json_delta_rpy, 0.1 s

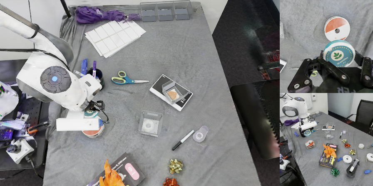R 424 -104 162, 0 16 -99, -100 7 1, 77. Camera 609 -408 894, 3 45 -89, 100 -7 0

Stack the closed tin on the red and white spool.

{"arm": {"position": {"x": -1.6, "y": -2.7, "z": -5.8}, "rotation": {"roll": 0.1, "pitch": 0.2, "yaw": 0.1}, "grip": 0.42}}
